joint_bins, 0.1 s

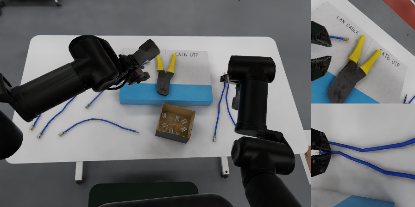R joints -47 -7 -10 -56 -162 -72 -18, 614 -359 15, 41 -5 -91, 11 99 0, 4. L joints -71 26 -78 -86 58 56 6, 595 8 117, 50 -33 -80, -78 -57 -25, 20. Camera 131 20 862, 40 -7 -92, -2 -100 6

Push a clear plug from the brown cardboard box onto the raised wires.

128 128 128 127 128 128 128 0 131 124 135 128 136 135 138 55
